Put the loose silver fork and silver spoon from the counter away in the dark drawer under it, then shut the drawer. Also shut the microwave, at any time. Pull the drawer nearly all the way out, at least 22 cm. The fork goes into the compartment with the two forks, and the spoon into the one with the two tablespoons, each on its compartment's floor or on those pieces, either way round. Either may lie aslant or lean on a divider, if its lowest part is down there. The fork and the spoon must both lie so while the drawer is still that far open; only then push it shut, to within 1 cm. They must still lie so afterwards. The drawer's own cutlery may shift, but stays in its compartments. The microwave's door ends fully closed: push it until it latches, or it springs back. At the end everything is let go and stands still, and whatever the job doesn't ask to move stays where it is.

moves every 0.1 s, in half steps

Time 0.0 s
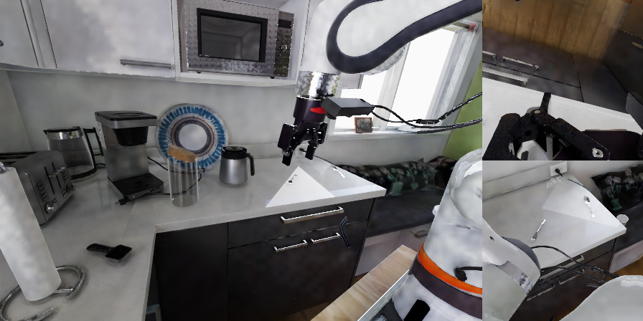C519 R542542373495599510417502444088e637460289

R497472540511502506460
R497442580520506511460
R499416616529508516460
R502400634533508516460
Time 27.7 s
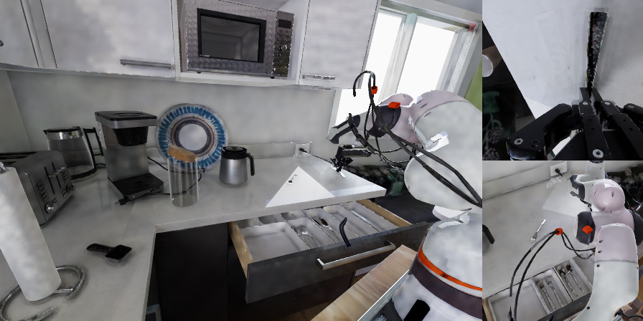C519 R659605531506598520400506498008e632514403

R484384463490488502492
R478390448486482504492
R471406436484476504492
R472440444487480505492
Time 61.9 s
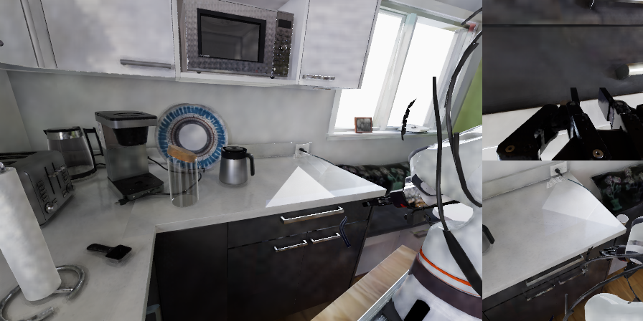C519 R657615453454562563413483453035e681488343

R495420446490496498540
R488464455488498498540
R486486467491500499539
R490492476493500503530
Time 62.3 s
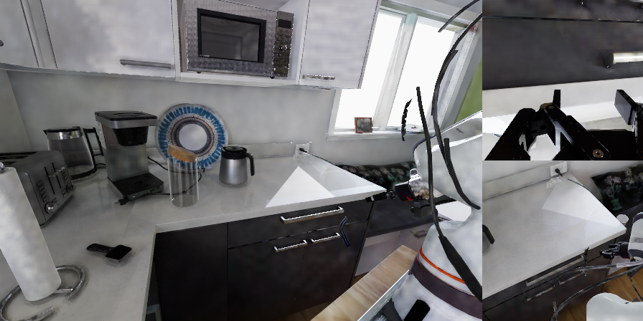C519 R656609449454565561414484452071e674478341

R496494480494500502521
R500492485496500502512
R503492488
R503494492
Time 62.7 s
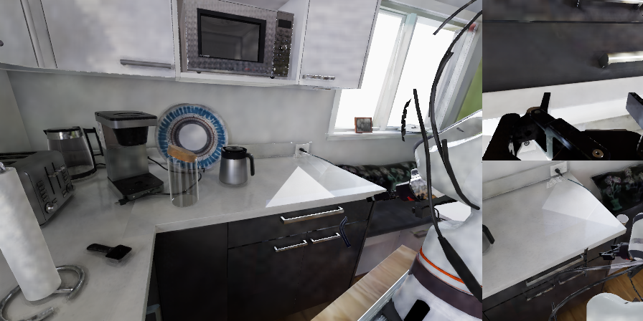C519 R656608447453565560414482453088e673476340

R502496495
hold
hold
hold
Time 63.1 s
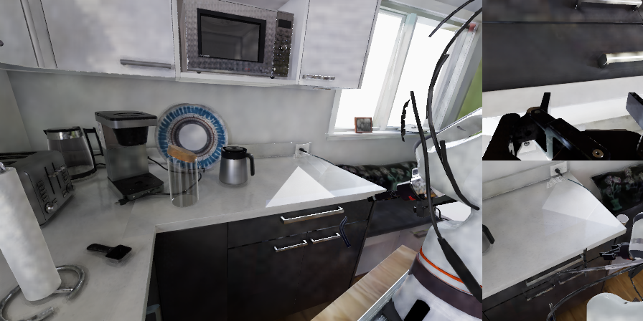C519 R656607447454566559414482453088e672475340

R499504503
R499504503
R499502503
R499502503
R499502503
R499502503
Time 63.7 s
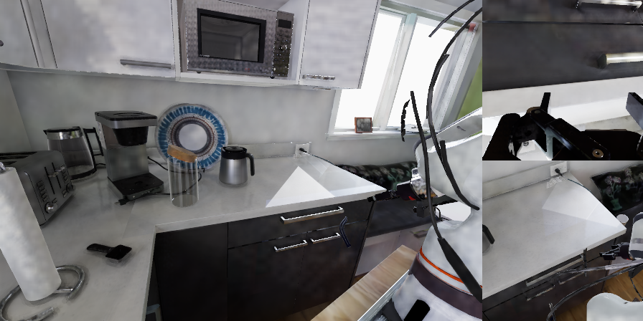C519 R656607447453566559414482452088e672475340

R499502503
R499502503
R499502503
R500502504
R502502504
R502502504
R503502503
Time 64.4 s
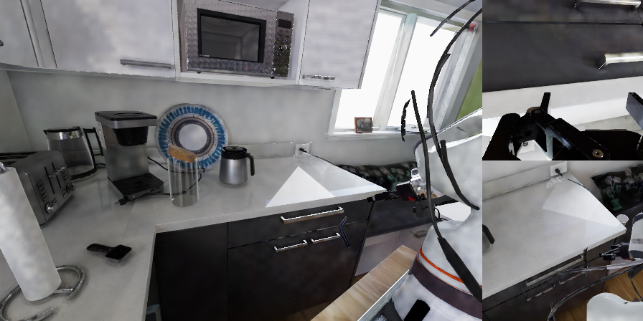C519 R655608447453565559414482452088e672475340

R503500503
R505500502
R505500502
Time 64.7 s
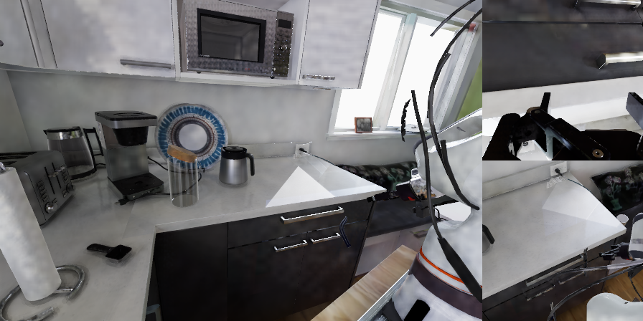C519 R655608447453565559414482452088e672475340

done
